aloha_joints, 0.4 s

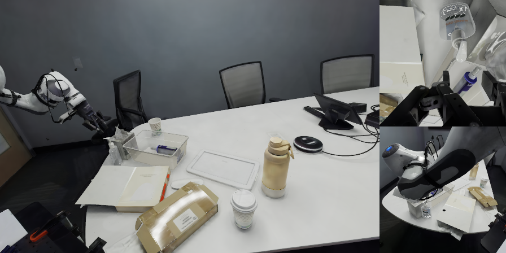R joints 73 57 -44 -86 10 125 98, 587 370 227, 21 -40 -89, 88 47 0, 46. Camera 118 -520 653, 72 51 -47, 52 -85 -12
[1.278, 0.996, -0.761, -1.504, 0.176, 2.186, 1.705, 0.53]

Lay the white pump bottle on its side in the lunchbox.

[1.237, 1.070, -0.717, -1.496, 0.185, 2.264, 1.709, 0.53]
